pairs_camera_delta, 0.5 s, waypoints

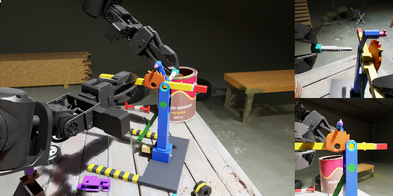R -36 -46 611, 56 -34 75, -1 91 42, 16. L 85 -89 693, 71 71 -3, -60 62 51, 21. Camera 467, 0 -91 -41

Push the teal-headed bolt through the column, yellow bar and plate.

R: position x=+2 y=+2 z=-5 rotation rx=+0.0 ry=+0.1 rz=+0.1 grip=-16 | L: position x=+0 y=+0 z=+0 grip=-21
